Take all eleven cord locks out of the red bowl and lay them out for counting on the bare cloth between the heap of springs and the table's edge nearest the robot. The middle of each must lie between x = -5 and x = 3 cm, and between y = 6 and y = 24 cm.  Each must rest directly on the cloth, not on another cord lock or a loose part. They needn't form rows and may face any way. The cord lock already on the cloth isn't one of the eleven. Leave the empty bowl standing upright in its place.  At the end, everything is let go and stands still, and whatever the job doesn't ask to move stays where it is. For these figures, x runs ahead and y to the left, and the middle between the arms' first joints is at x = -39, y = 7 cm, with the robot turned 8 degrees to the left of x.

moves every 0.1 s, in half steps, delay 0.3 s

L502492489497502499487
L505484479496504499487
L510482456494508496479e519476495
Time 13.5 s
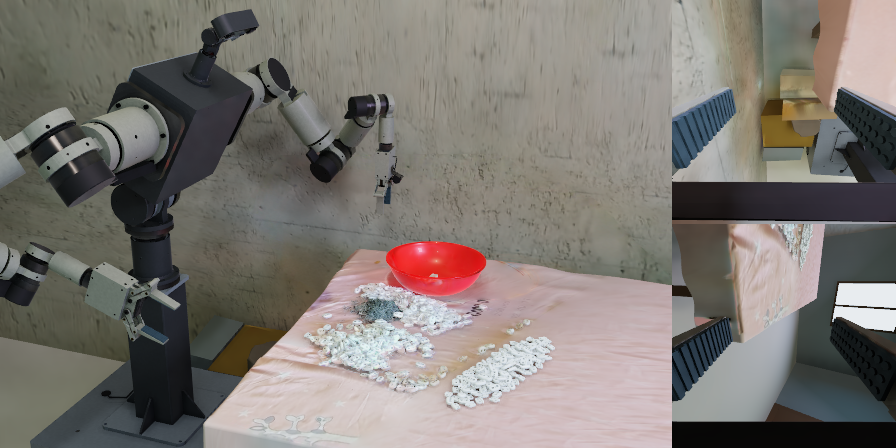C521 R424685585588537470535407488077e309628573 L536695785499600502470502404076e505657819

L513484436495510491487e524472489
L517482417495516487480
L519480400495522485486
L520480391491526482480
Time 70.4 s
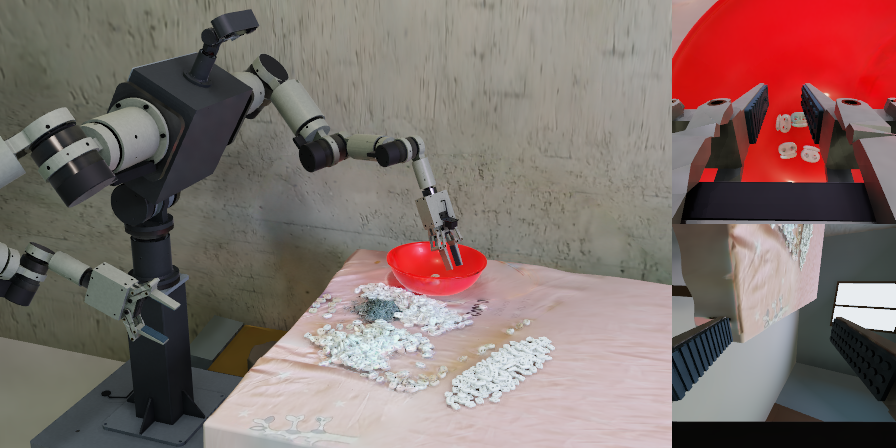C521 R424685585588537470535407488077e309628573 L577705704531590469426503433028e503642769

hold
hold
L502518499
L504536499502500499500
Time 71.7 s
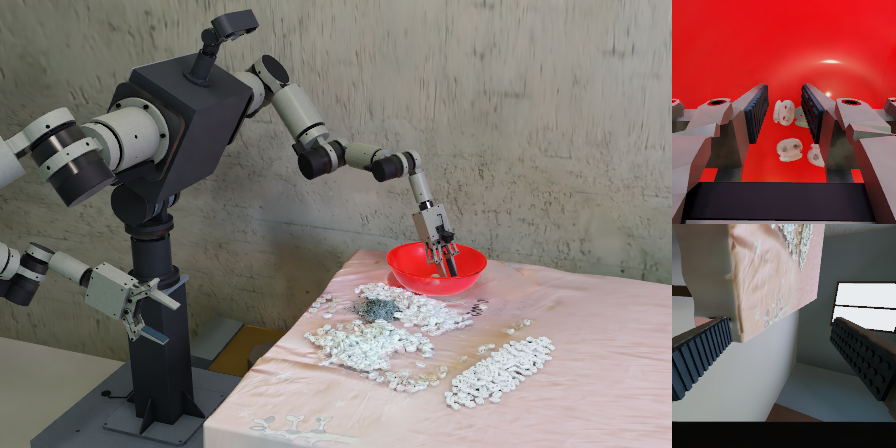C521 R424685585588537470535407488077e309628573 L575714707532590470426504433028e502648773

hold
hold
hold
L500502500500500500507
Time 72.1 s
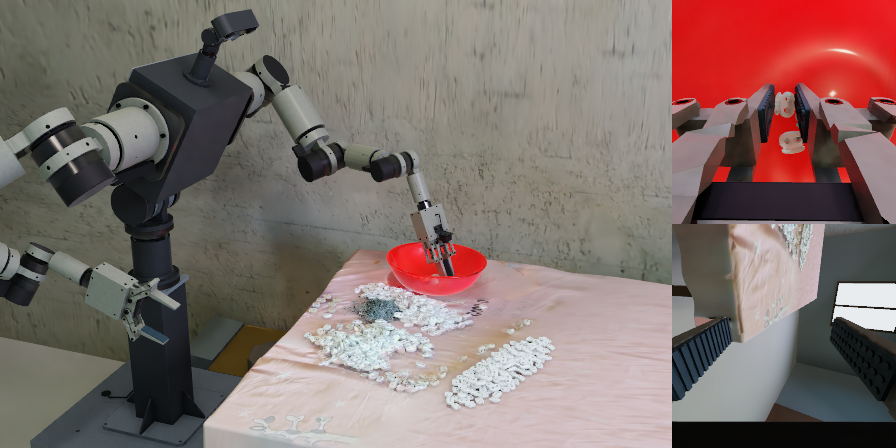C521 R424685585588537470535407488077e309628573 L574714708532590470426504433017e502650775

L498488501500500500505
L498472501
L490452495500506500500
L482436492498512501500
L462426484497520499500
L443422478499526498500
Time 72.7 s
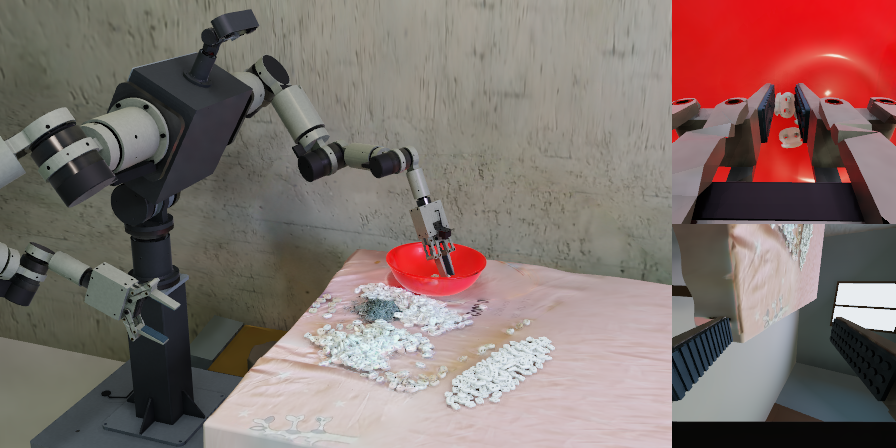C521 R424685585588537470535407488077e309628573 L573711708531590470425504434017e502650775

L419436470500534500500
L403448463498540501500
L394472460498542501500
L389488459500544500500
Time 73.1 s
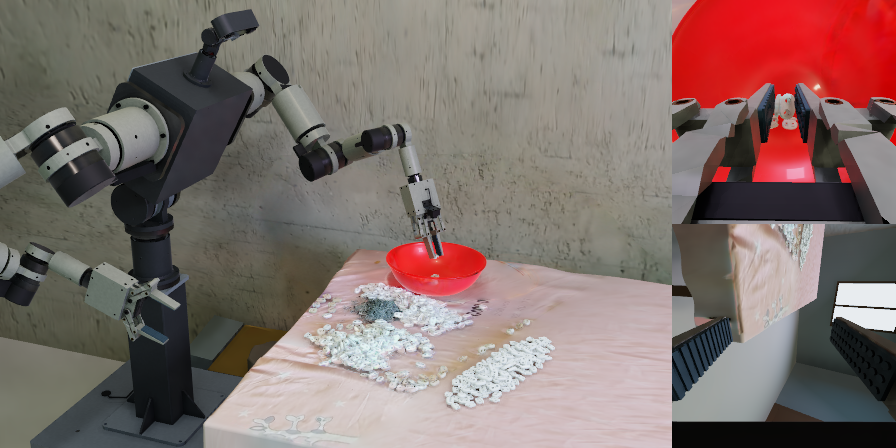C521 R424685585588537470535407488077e309628573 L563695704525590465415503447017e502650775

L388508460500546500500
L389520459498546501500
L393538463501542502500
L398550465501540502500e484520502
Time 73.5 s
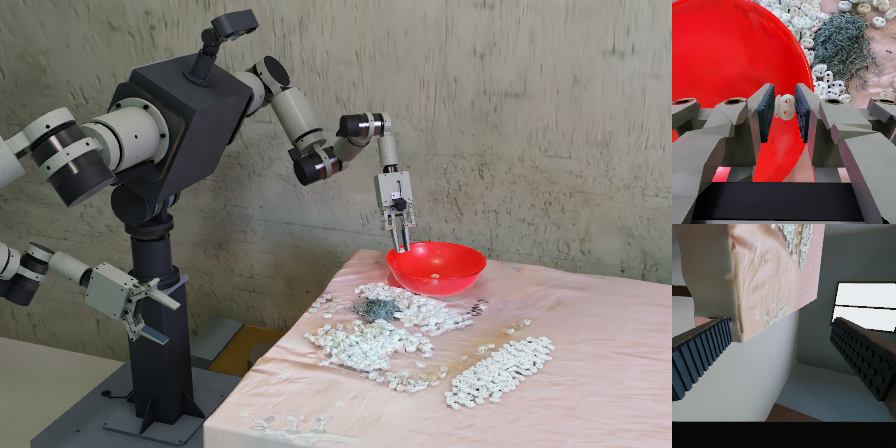C521 R424685585588537470535407488077e309628573 L539690696512590458403502477017e499653774

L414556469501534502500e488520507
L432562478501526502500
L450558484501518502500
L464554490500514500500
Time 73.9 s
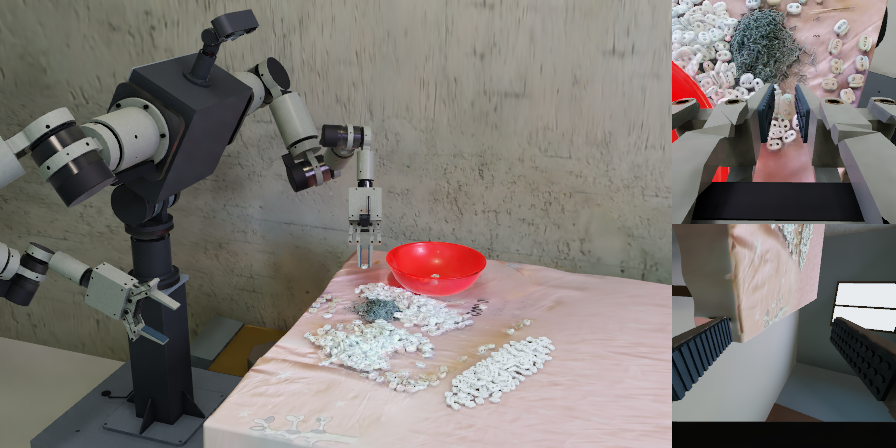C521 R424685585588537470535407488077e309628573 L517699688498590456400501508017e494658773

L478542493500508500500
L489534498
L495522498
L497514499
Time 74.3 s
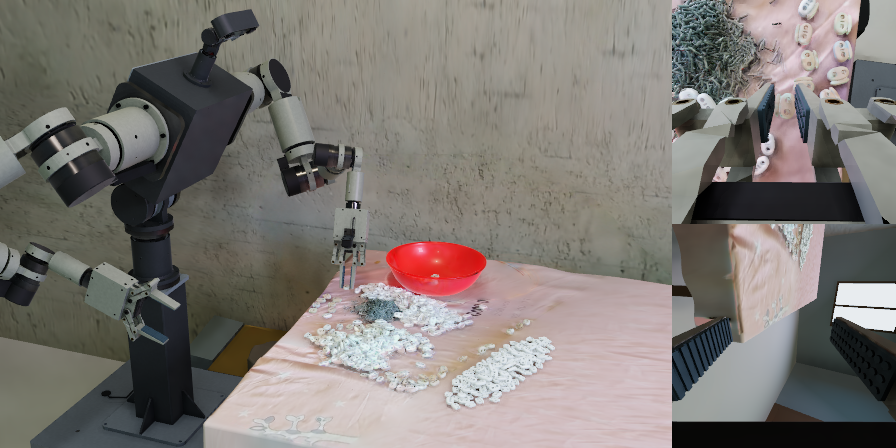C521 R424685585588537470535407488077e309628573 L507710685491590457402501521017e491662774

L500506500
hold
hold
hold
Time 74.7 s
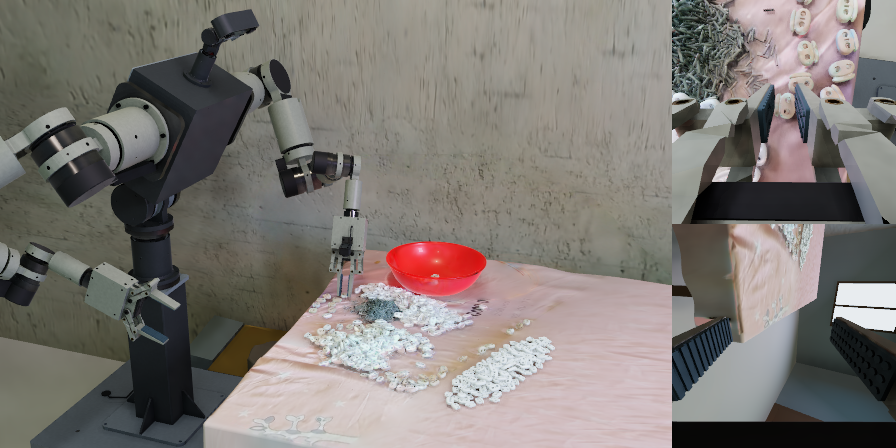C521 R424685585588537470535407488077e309628573 L506715684491590458402500521017e489663774

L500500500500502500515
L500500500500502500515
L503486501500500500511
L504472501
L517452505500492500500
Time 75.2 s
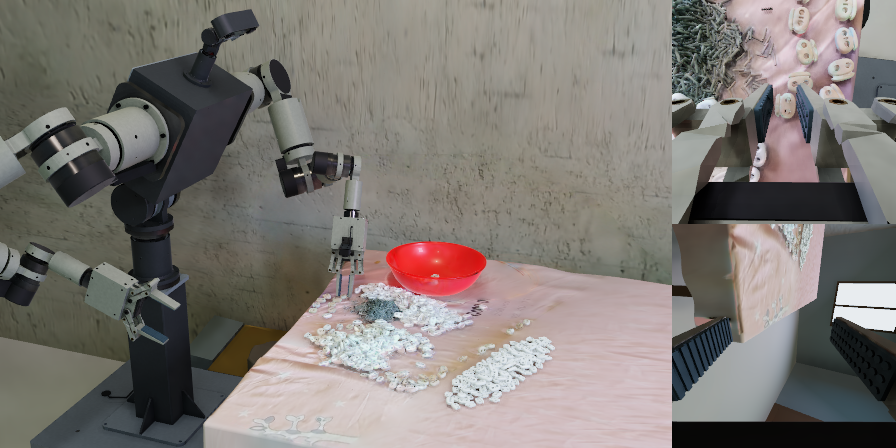C521 R424685585588537470535407488077e309628573 L506715684491590458402500522025e489663774

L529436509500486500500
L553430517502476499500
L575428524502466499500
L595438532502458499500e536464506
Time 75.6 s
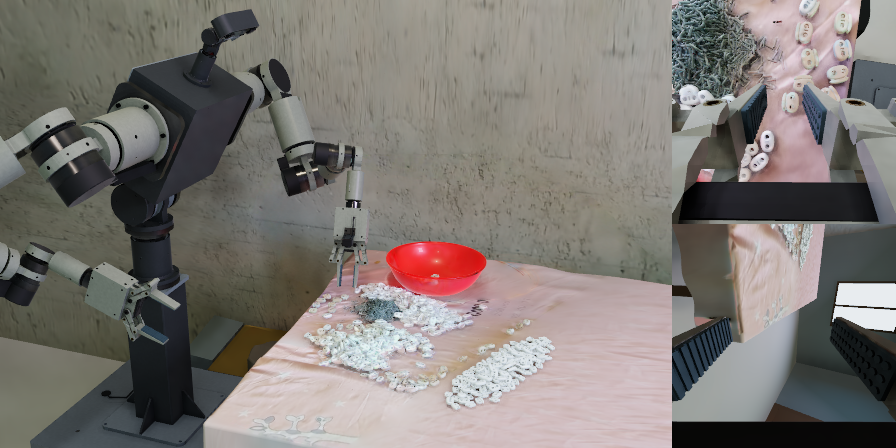C521 R424685585588537470535407488077e309628573 L508709685492590458402500519031e491661773

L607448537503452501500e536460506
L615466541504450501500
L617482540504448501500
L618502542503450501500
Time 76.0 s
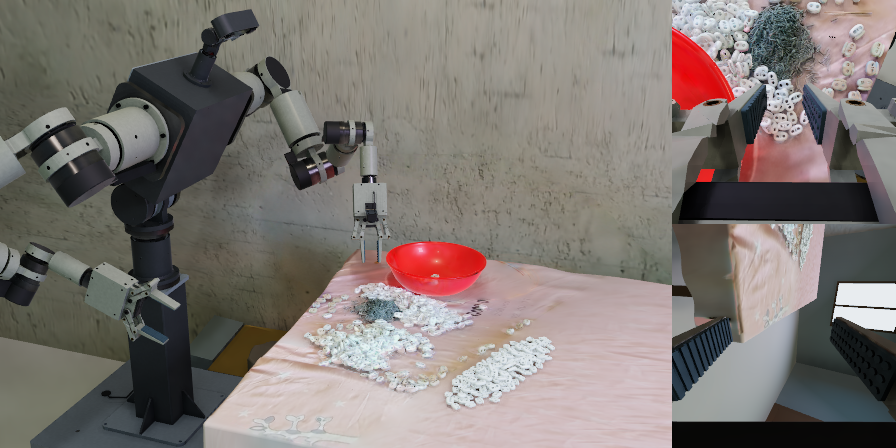C521 R424685585588537470535407488077e309628573 L526693692504591459401500490031e497654773

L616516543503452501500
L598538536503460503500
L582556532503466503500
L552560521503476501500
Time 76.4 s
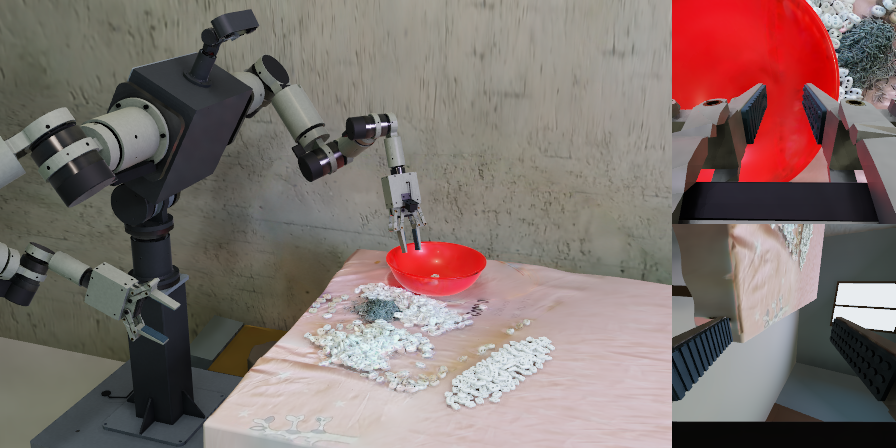C521 R424685585588537470535407488077e309628573 L552692701518592466412500453031e503647774

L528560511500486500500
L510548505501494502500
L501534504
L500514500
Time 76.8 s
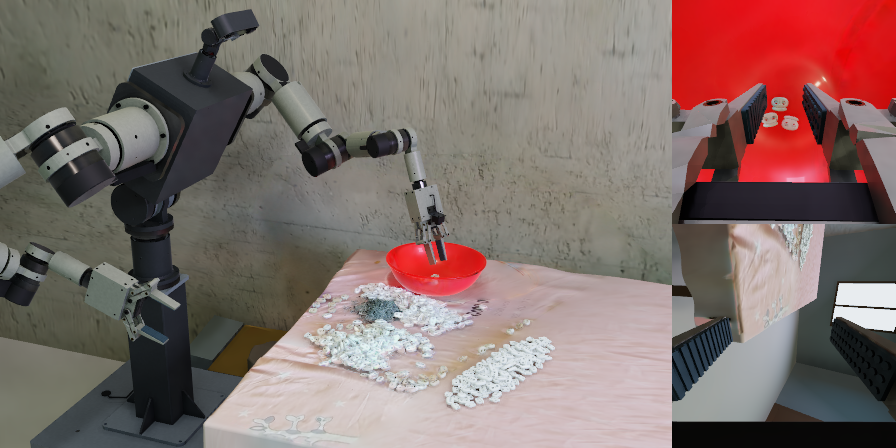C521 R424685585588537470535407488077e309628573 L566701706524593472424500435031e505644773

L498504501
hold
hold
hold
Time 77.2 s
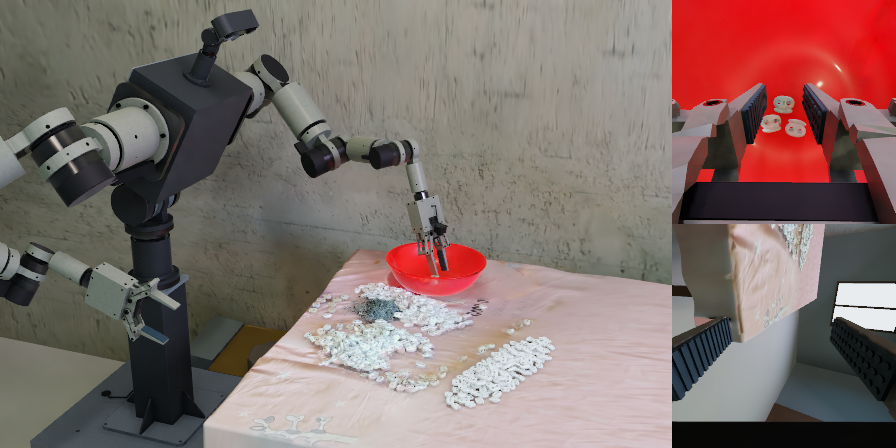C521 R424685585588537470535407488077e309628573 L568709707524593473426500433031e504645774

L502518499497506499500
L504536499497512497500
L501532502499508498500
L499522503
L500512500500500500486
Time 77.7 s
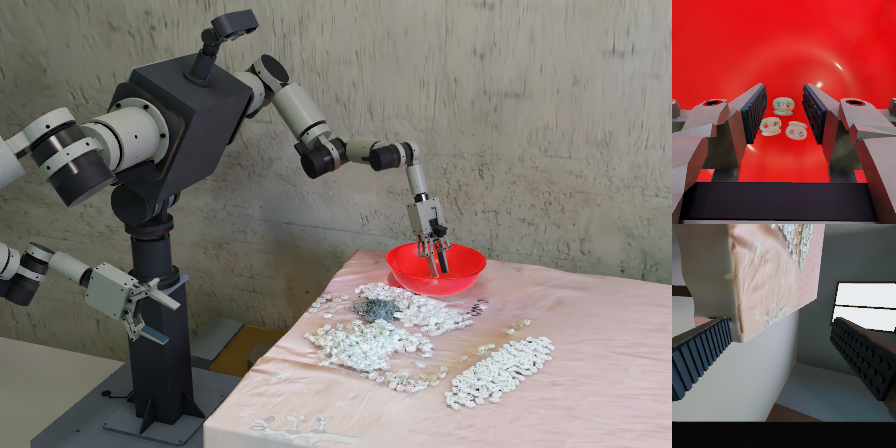C521 R424685585588537470535407488077e309628573 L568711706524592471423500436031e504646774

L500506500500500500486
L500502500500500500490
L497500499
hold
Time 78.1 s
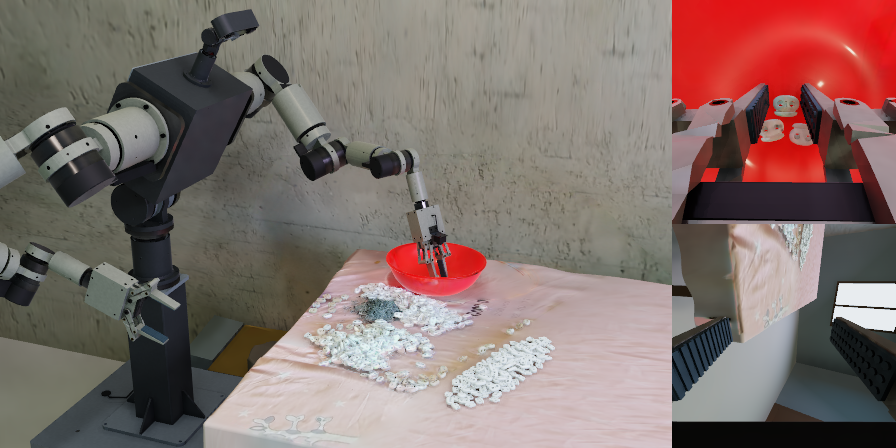C521 R424685585588537470535407488077e309628573 L568715707524592470422500437024e503648775

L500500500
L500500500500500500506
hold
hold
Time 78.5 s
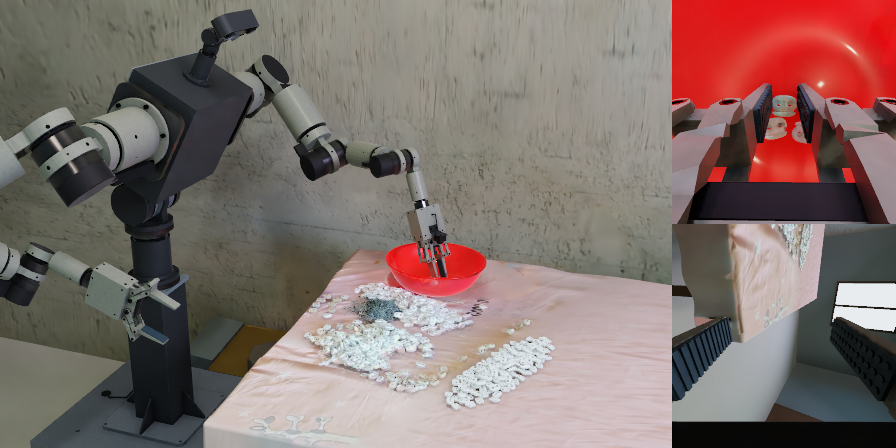C521 R424685585588537470535407488077e309628573 L569714707525592470422500437021e503648775

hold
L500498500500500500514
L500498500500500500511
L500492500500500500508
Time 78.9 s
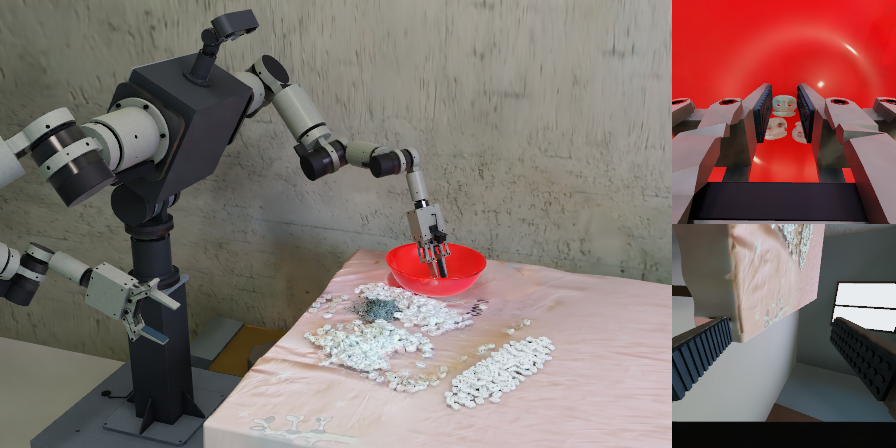C521 R424685585588537470535407488077e309628573 L569714707525592470422500437021e503648775

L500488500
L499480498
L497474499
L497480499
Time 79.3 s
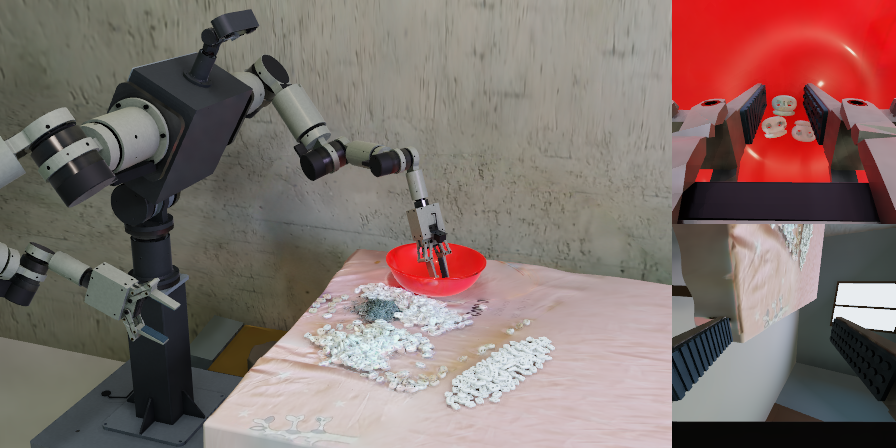C521 R424685585588537470535407488077e309628573 L568713707525592470422500437032e503648775

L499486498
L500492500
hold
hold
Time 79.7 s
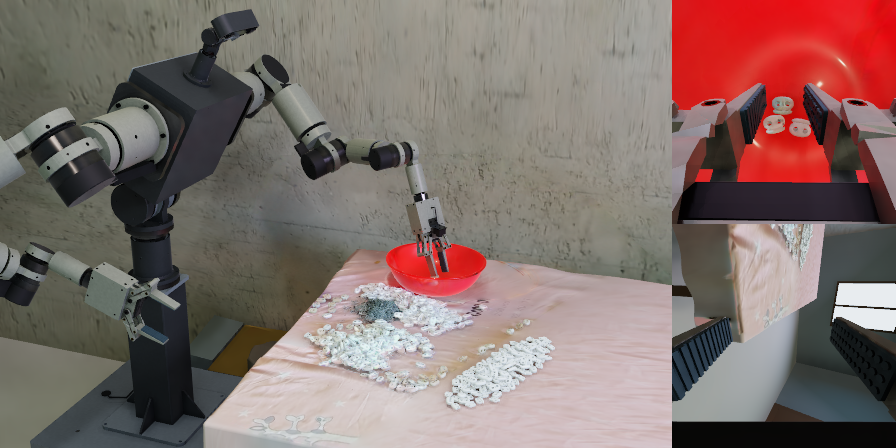C521 R424685585588537470535407488077e309628573 L568709707525592470422501437032e504647775

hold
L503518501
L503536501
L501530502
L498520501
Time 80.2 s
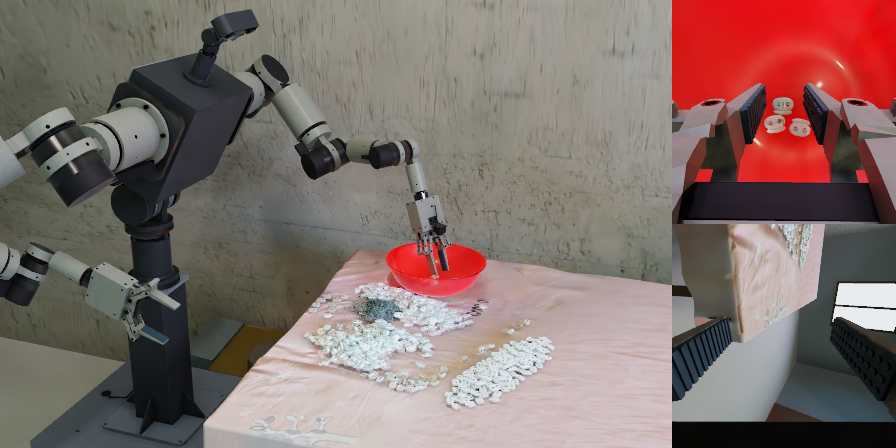C521 R424685585588537470535407488077e309628573 L568709706525592470422500437032e504647775

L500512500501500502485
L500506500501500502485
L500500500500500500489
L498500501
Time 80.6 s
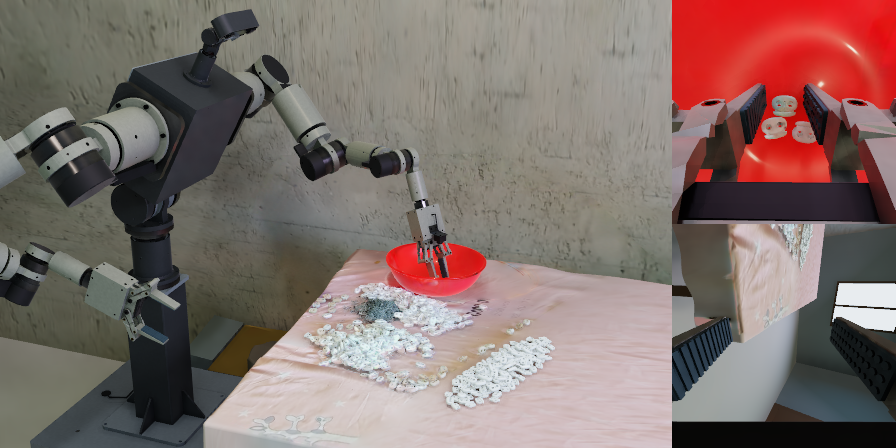C521 R424685585588537470535407488077e309628573 L569715707525592470422500437030e503648775

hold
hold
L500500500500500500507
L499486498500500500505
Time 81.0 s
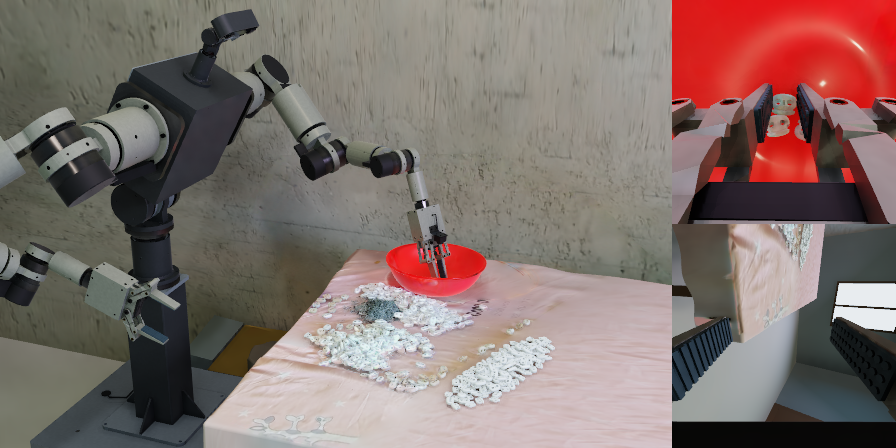C521 R424685585588537470535407488077e309628573 L569715707524592470422500437020e503648775

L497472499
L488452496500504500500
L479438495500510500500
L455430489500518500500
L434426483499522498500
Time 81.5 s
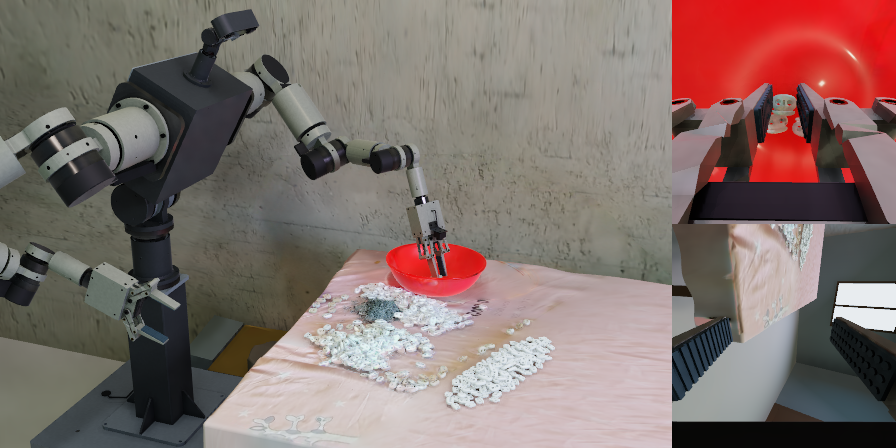C521 R424685585588537470535407488077e309628573 L568712707524592470422500437020e504647775

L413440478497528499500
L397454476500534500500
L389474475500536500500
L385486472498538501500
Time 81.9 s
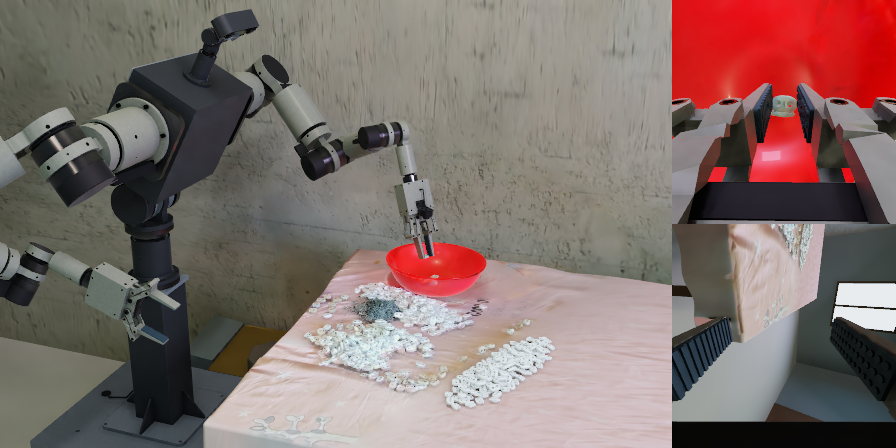C521 R424685585588537470535407488077e309628573 L556696704520592467414500449020e503648775

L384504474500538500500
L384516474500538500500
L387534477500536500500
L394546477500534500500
